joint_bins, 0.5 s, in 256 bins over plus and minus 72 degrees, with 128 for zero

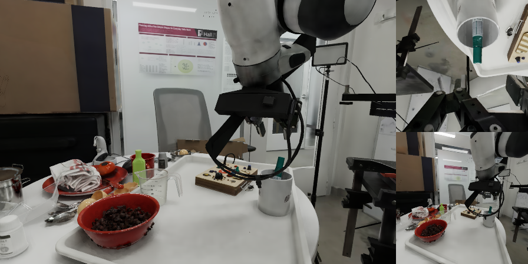R joints 38 11 -30 -145 -42 131 147, 388 -61 213, -15 -59 -79, 97 -25 0, 51. Camera 348 491 306, 40 -90 -17, -91 -41 0

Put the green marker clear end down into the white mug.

129 128 127 128 128 128 128 153
